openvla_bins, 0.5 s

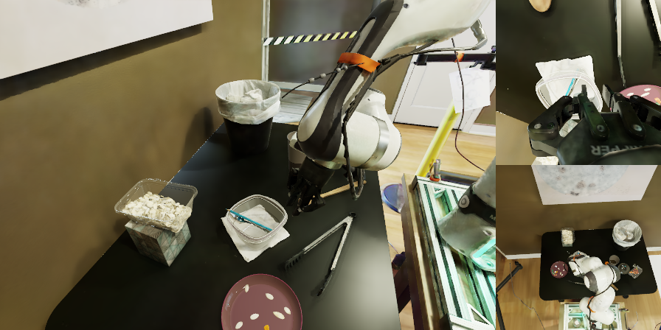R 126 116 659, -31 78 55, 34 63 -70, 33. Camera 628, -3 -80 -60

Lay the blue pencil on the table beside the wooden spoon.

68 118 143 115 161 189 94
